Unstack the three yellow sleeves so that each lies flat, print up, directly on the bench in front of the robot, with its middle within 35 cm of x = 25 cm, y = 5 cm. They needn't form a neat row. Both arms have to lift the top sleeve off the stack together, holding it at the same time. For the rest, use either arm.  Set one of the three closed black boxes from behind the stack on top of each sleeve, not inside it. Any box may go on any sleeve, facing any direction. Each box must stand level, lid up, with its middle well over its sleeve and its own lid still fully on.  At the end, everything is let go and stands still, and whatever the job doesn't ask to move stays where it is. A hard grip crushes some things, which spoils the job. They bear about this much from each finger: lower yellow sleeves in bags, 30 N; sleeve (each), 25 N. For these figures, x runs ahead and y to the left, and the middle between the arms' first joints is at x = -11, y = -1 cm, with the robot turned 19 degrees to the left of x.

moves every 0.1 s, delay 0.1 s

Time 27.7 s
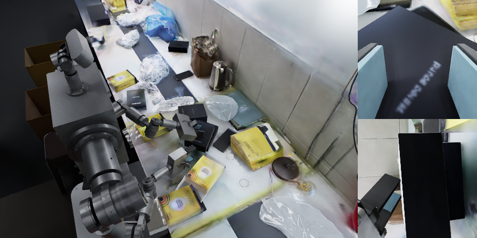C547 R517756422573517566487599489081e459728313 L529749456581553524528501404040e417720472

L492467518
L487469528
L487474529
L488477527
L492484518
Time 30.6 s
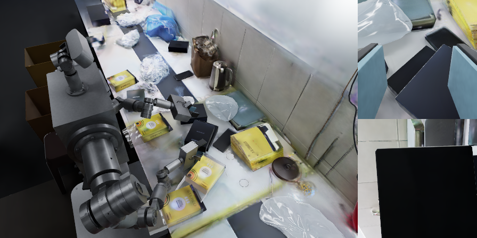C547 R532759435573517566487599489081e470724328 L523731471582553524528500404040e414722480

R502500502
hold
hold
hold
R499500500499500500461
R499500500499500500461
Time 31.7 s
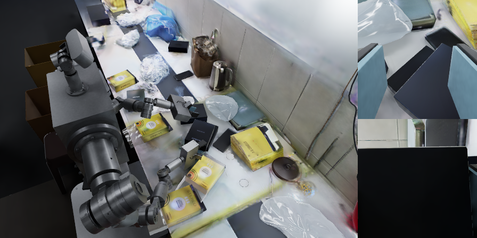C547 R532759436573517566488599489053e470724329 L523731471582553524528500404040e414722480

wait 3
R500494500
R500488500
R500478500
R500469500
R500475499
R500484499
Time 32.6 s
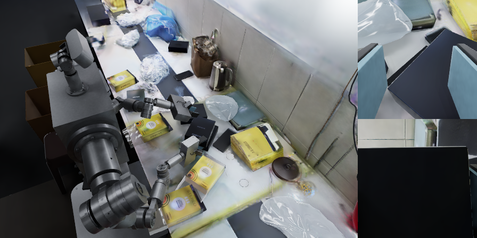C547 R532748435573517566488599488053e468725327 L523731471582553524528500404040e414722480

R500492500e504500498
R500497500e506499499
hold
hold
hold
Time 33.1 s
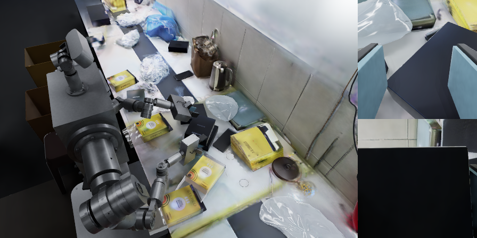C547 R532746435573517567487599488053e470726323 L523731471582552524528500404040e414722480

R502499496500499500490 L501501501
R503498492500497500490 L501501501
R507496482500493500490 L503502503
R511494473500491500490 L505503505
R515494461500488500490 L506505507500501500500
R516494454501485500490 L508506507
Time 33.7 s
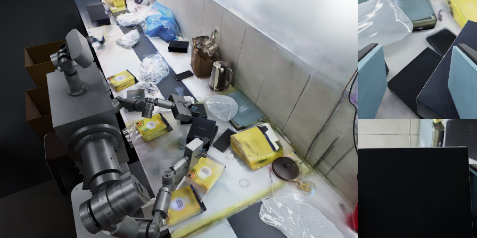C547 R535744425561517577489599487052e477724309 L525732473582552523527500404040e415721481

R518497449500485499490 L510510508500501500500
R512500467499492498490 L506506505
R511500472499493498490 L506507505
R506500478500492500492 L505506503
R514501466499491498493 L507511503500501501500e504497508
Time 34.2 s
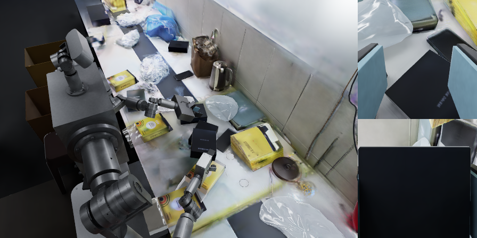C547 R542743407546516587492599486050e495712286 L528737476582552523526500404040e416721484

R507501476500493500493 L506508501e504497508
R512502467499490499490 L508510502
R510502463500488500490 L511518499
R518501459499489497490 L512523498
R508507475500492499490 L511522494
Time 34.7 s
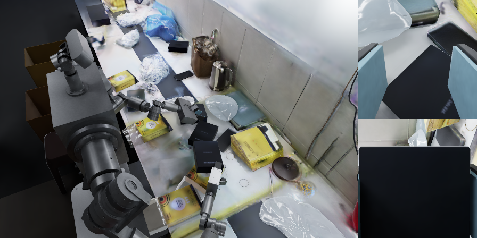C547 R546745389527515595495599486050e512694277 L534746475582553521525500403040e418719485

R506513485499496499490 L509521493
R501516495 L508519493
R500518499 L507516494
R498518501 L506513495e506496501
R498519501 L505512495e506496502
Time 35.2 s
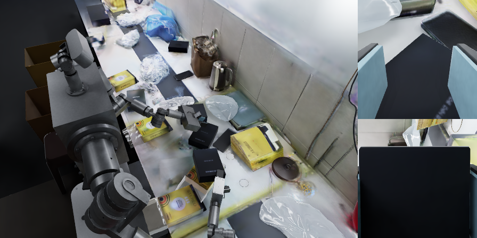C547 R547752386524515596497599485050e515693279 L537755472582553521526499403040e420718483

R499515501 L504509496
R499512501 L503507497
R499507501 L503505498
R499503500 L502503499
R499502499
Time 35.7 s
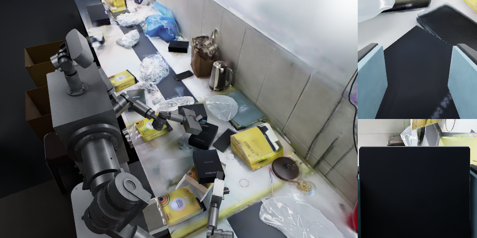C547 R548755387525513596496599488050e514696282 L539758471582553522525500403040e422717482

R499502499
R499502499
R499502499
R499502500
R499502500
R499502499
R499502499
R499503500499500500533
R499504500499500500533
R500502500500500500521
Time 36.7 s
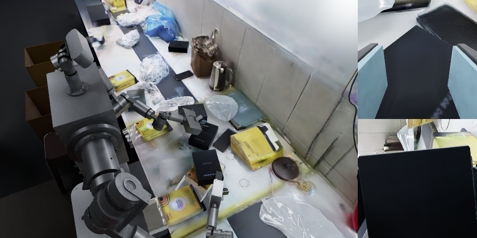C547 R547757387524515596496599485080e514696282 L539758471582553522525500403040e423717482

R501502500
R499501494
R497500489
R494498477500500499500
R492496468
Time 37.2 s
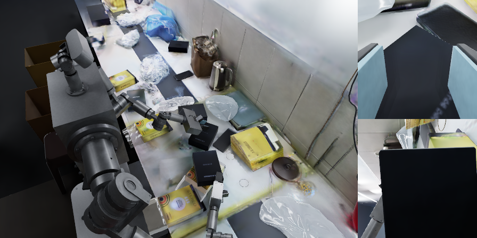C547 R545757382524514596496599486081e512694278 L539758471582553522525500403040e423717482

R493478473
R494459483500501500500
R475462489501503500500
R455474491501503500500
R441490493501502501500
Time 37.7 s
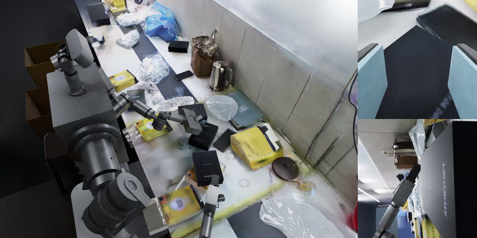C547 R533742373527513595497599487081e506688262 L539758471582553522525500403040e423717482

R439498495501503500500
R436503497501503501500
R437503498
R437505500501502501500
R437507503502503501500
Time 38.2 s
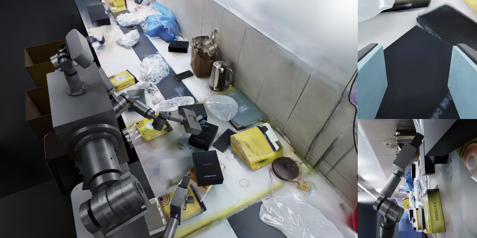C547 R501742371531511594498599489081e489696255 L539758471582553522525500403040e423717482

R437508505502503501500
R437508506
R437508507501502501500
R437507507501503501500
R439514508501503501500
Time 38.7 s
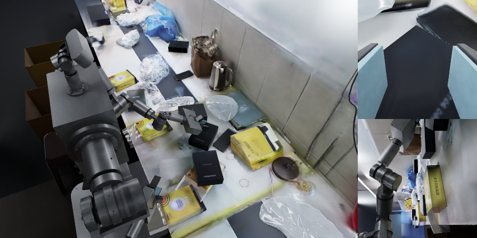C547 R469746374536508593498600492081e469709260 L539758471582553522525500403040e423717482

R442520509501502500500
R454534511501502500500 L500506500500501500500
R466547511 L499512499
R477545511501501500500 L499514500
R483539510 L500514500
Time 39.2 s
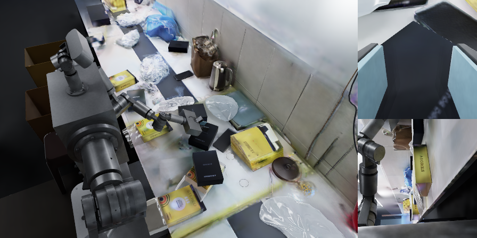C547 R447765379540507591498600493081e452719274 L539762471582553521525500403040e423717482

R490526507 L500511500
R494515504500501500500 L499508500
R497507502 L499504500
R498501502
hold
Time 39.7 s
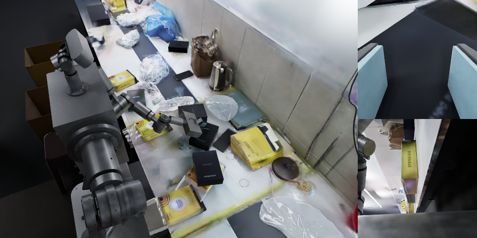C547 R444773381541506591498600494081e447723284 L540764470583552521525500403040e423716482

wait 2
L498503499
L497504498
L493504495
L489503492
L488503491
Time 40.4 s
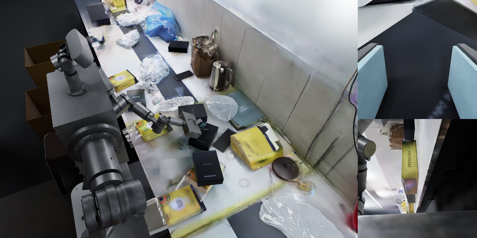C547 R445772381541506591498600494081e447723284 L538764468583551521525500403040e421717481

L487503491
L491503494
L491503494
L488503493
L491503494
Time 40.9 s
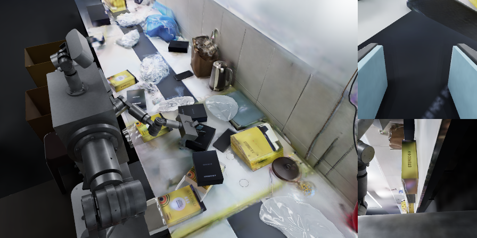C547 R444772381541506591498600494081e447723284 L533764464583551521524500403040e417720479

L491503494
L488503492
L491503494
L491503494
L488503492
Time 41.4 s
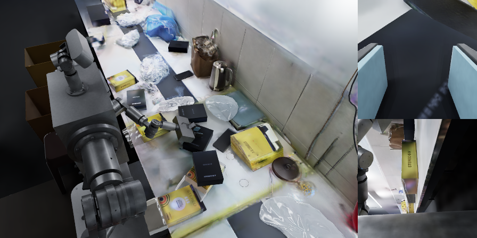C547 R444772381541506591498600494081e447723284 L528764461583551521524500403040e413722477

L491503494
L491503494e489505493
L488503492e486506491
L490503494
L493504496
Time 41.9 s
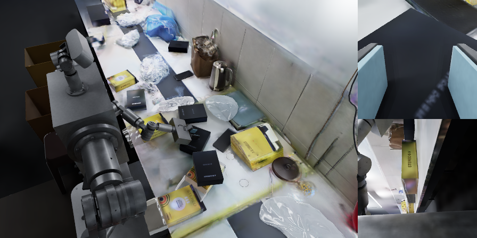C547 R444772381541506591498600494081e447723284 L524764458583551521524500403040e409724475

L494503496
L496497497
L498492499
L503482503
L508471507
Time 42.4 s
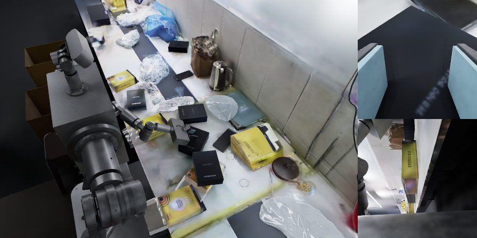C547 R445772381541506591498600494081e447723284 L522762458582554521524500403040e409724475

L515470511
L520474514
L516482511
L510489507
L504496503
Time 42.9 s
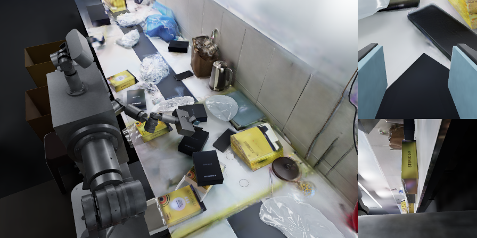C547 R444772381541506591498600494081e447723284 L529751463582553521525501403040e414722476

L502499501
hold
L500501500
L500500500
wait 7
L502502502498497500500
L503503504496495500500
L506506509492490500500
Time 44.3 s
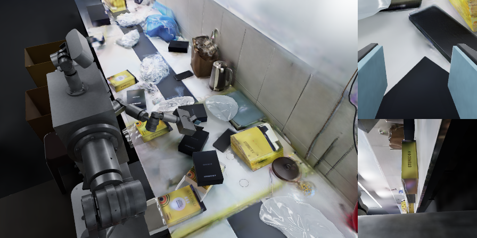C547 R444772381541506591498600494081e447723284 L530751464581554522528497404040e417720476

L509508514489484500500
L513510518485478500500e526483495
L516512521482475500500e537475506
L516513521485478500500
L513515518487481500500
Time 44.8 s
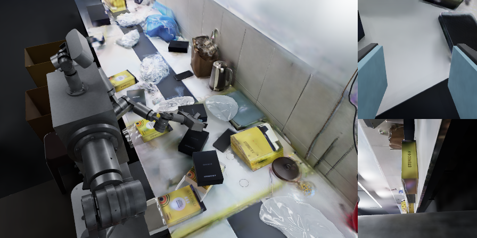C547 R444772381541506591498600494081e447723284 L537758474569562536563473427040e427713474

L507521509493490500500
L504523504
L498520499500501501500
L497512496500503501500
L494506491499504502500
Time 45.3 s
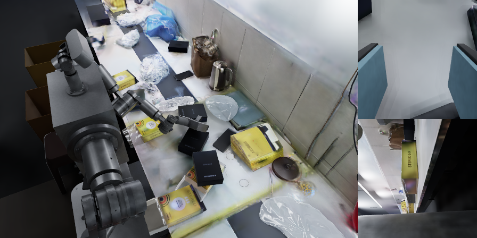C547 R444772381541506591498600494081e447723284 L538768475566566537568469433040e434707477

L491501489498506503500
L489501486498508503500
L487502485498508503500
L484502480497510505500
L481503477496513506500
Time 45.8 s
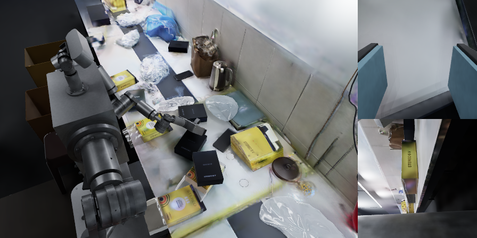C547 R444772381541506591498600494081e447723284 L531768465566572522557470424040e427713479

L480503477496513505500
L480502478497512505500e484511501
L479502477498511505500e485510497
L478503476497509504500
L473502473498509504500
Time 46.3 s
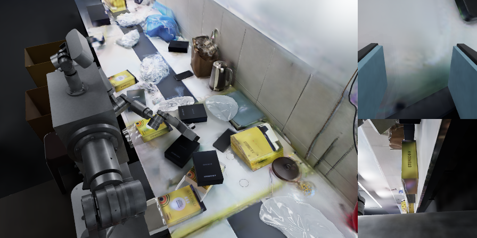C547 R444772381541506591498600494081e447723284 L522769454563577505544470416040e420718480

L468502471499509505500
L465502469499509505500
L464502469499508504500e475512480
L464502470499506503500e471513475
L463502470497503503500
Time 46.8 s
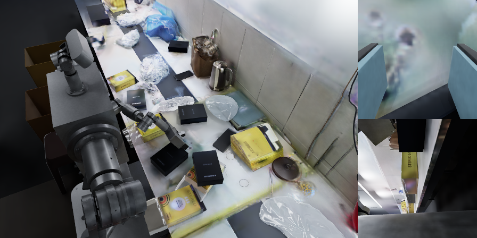C547 R444772381541506591498600494081e447723284 L503769439557582496534472410040e410723475

L464502473498503503500
L464501474498503503500
L469501478498502502500e472506477
L473501481498501502500e472504474
L481502486498500502500
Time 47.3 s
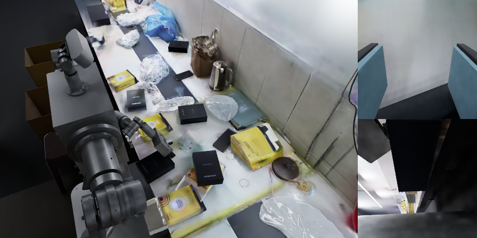C547 R444772381541506591498600494081e447723284 L486770427553584491532470410040e398727467

L489501491
L495500496
L498501499e496500494
L502494501e498498492
L503488501
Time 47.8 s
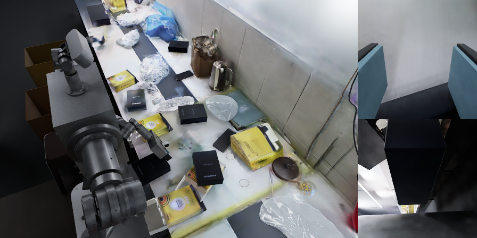C547 R444772381541506591498600494081e447723284 L484769425553584491531470410040e396727463

L509474506
L515463512
L521466522
L522473530
L516483524
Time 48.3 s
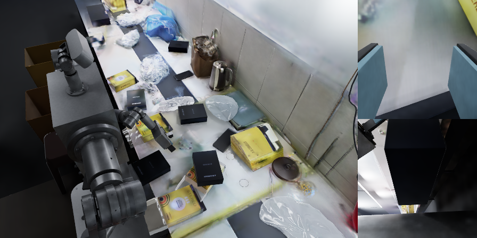C547 R444772381541506591498600494081e447723284 L492754433552585490532470410040e403724462

L511490515
L504496507e509499513
L501499502e506500511
hold
hold
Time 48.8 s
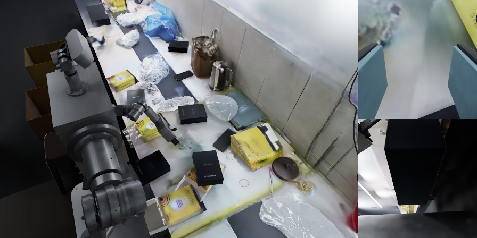C547 R444772381541506591498600494081e448723284 L494752437553584490532470410040e407724467

hold
R506500501501498500500
R511500502501496500500
R518499506500495500500
R521499510500495500500
R517500515
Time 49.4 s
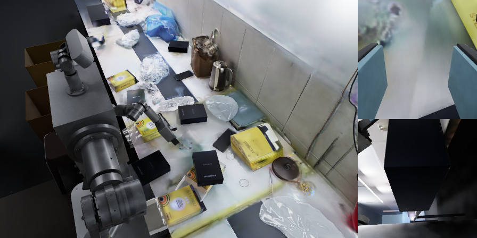C547 R451772383535506594498600494081e453723283 L494752437553584490532470410040e408724467

R511500519
R506500518
R505501514
R503500507
R501500502
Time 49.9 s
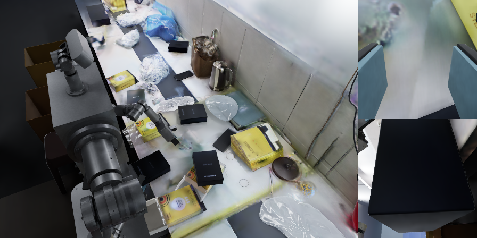C547 R454772391534506594498600495081e457724287 L494752437553584490532470410040e408724467

hold
hold
R500500500500500500460 L502500506501501500460
R500500500500500500461 L503500512501501499460
R500500500500500500475 L506499526504501496475
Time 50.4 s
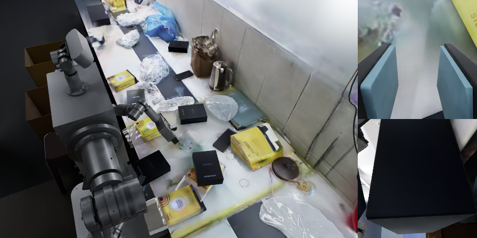C547 R454773391534506594498600495051e457724287 L495752440553584490531470410006e407724471

R500500500500500500492 L508500537506502495495
R500500500500500500492 L511501551508503493500e495505542
R500500500500500500492 L513501562510504491500e490504548
R500494500 L513501569511504491500
R500488500 L514501570511504491500
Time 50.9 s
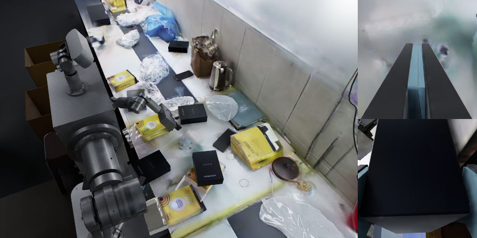C547 R454772391534506594498600494051e457724285 L501752467564577499521481404000e403725489

R500477499 L514501570511504491500
R500469499 L513501570511503491500e482494542
R501475499 L514502571511503492500e483492539
R501484499 L515504570510503493500
R500493500 L519507567507502495500
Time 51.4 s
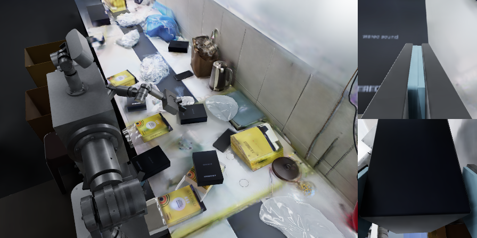C547 R454760391534506594498600494050e458722279 L509752503577564506511496401000e396722512

L521511564504501497500
L519510553
L516510543
L512507527
L507503517
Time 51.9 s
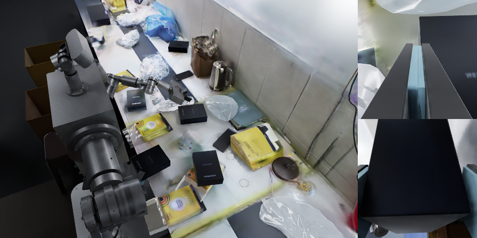C547 R454760391534506594498600494050e459721279 L518758528578562508511499401000e398714525

L503501508
L501500502
hold
hold
R501496497 L500505500
R503493494 L500510500
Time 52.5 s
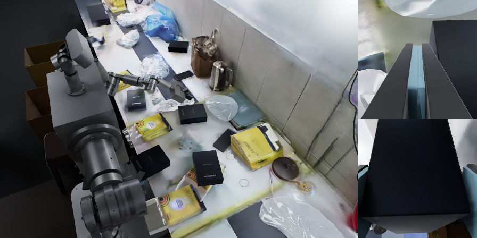C547 R454759391534506594498600494050e459720277 L519759530578562508511499401000e399714525

R507487486 L499519500
R510482479500501500490 L498526499
R516484467500504500490 L499521492501498500500
R520488458500507500490 L500512486
R522494453500509500490 L500506480499496500500
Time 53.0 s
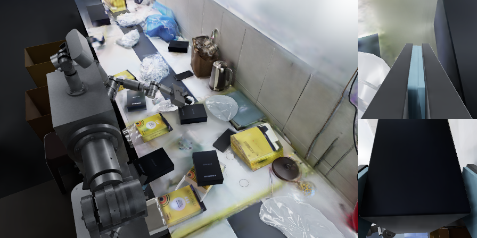C547 R461752377539506592498600495050e461714266 L519769527578562510512501401000e399718517

R523499452500510500490 L500503480499494500500
R524501452499510500490 L500501471499492500500
R524501451499510500490 L498501465500489500500
R522500454500509500490 L498501460499487500500
R520500457500509501490 L498501460499487500500
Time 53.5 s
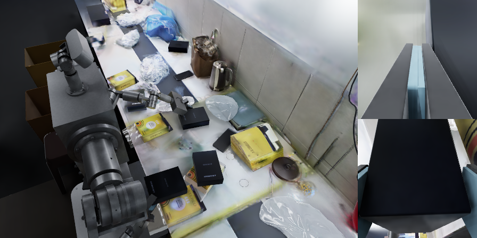C547 R474751352556505583497600496050e461706255 L518769513575562524530501405000e401724496

R516503467499507501490 L499500460499487499500
R512506475499505500490 L498502460499487500500
R507510486500503500490 L498501462499488500500e511495471
R503514493 L498500465499489500500e512494483
R501512498 L499500476500493500500
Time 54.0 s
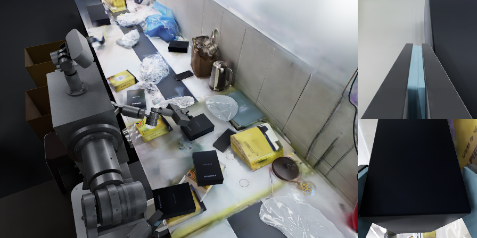C547 R480755340563506578496600495050e461703252 L517769494567562541552501415000e405725474

R500510500 L500500484500496500500
R500505500 L499495495e505499509
L499490500e504501519
L503479506500501499500
L507472508499502499500
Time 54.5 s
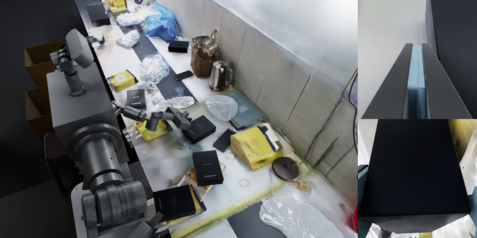C547 R480758340563506578496600495050e460704253 L517765490566562543554500416000e410723477

L526481508496504497500e520492528
L544493507494507496500e531485538
L550496510495508495500
L550496509494507495500
L544497508495506496500
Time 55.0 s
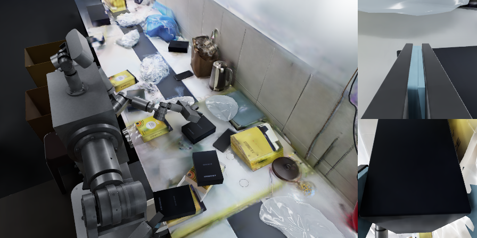C547 R480758340563506578496600495050e460704253 L538760494575560528543488411000e421717488

L538496507496505497500e530474520
L525497505497504498500e522479517
L516497505
L507500502
L502499500
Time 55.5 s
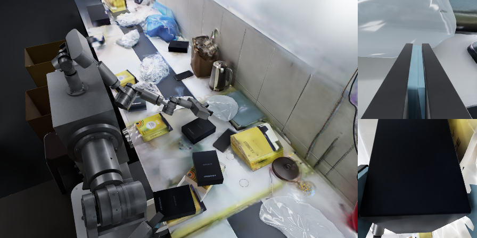C547 R480758340563506578496600495050e460704253 L549760497577560521538483409000e431708494

hold
hold
hold
R500501500500500500533 L501504500500500500540
R500502500500500500533 L501508500500501500540
R500502500500500500521 L502516500500501500528
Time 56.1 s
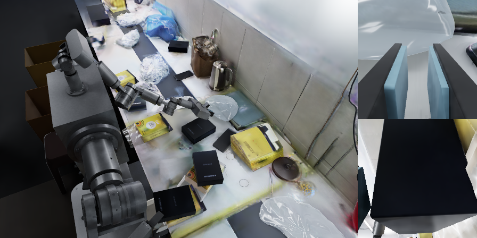C547 R480758340563506578496600495080e460704253 L550761496578559520537482409031e432708493

R500502500 L503523500499500500509
R496501496 L499518497
R493500492498500501500 L496510495499500501500e501498505
R485500484496500503500 L493505492498501502500e497502509
R479499477495500504500 L490501492498501502500
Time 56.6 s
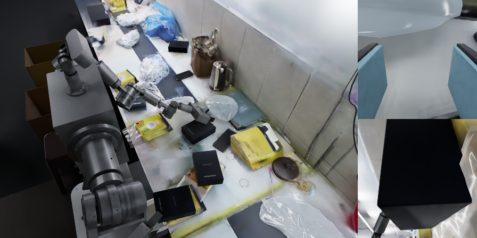C547 R477758336563509577494600493082e459704253 L549768494578560519537481409040e433707492

R473503499497498502500 L488501490498500502500
R469507523500495500500 L487501489498500502500
R468509540502494499500 L483501485496500503500
R470511548501493499500 L479502483496500505500
R472512553500493500500 L478502481496500505500
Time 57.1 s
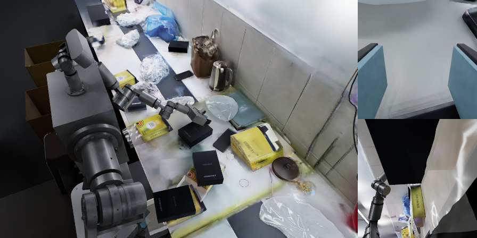C547 R461761348556511582494599491082e453708258 L542767487574565515538477410040e427712494

R474512553499493501500 L478502480495500504500
R475512552498493501500 L477502479495500504500
R476512551498493501500 L477501480495500505500
R480510544498494501500 L477501479496500505500
R483508537499495501500 L477502479496500504500
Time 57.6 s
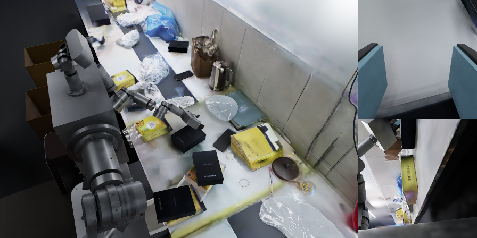C547 R448768374544515588494599487082e449718272 L530768477569572510541473413040e421717493

R489506524499497501500 L475502476496501503500
R494503515499498500500 L473502474496501504500
R497502506 L469502470496502504500
R499500502 L467503466496502504500e478514479
L466503464496503504500e477513475
